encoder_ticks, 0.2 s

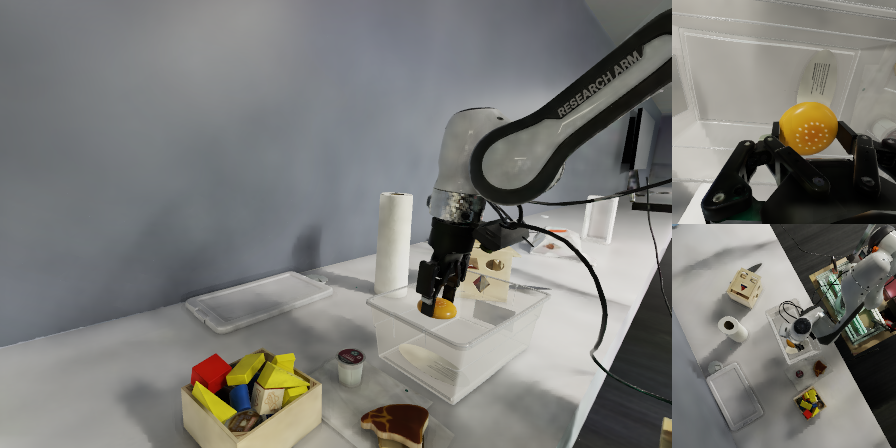R joints 7 -19 3 -152 1 140 8, 421 70 102, 10 2 -99, -3 100 2, 71. Camera 135 594 359, 72 -67 -19, -67 -74 3
2127,1833,2078,315,2056,3638,2136,71

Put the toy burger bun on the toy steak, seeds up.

2133,1792,2131,325,2057,3572,2271,30
